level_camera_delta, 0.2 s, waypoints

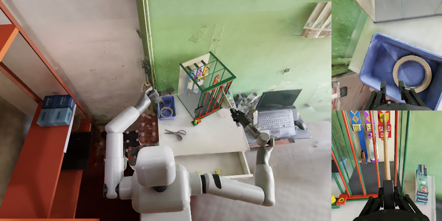R 452 1040 628, -46 14 87, 88 0 47, 18. L -32 1128 763, 28 88 38, 50 21 -84, 25. Camera 1241, -1 85 52, 100 1 0

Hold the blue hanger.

R494499512500500500482 L500500500500500500501
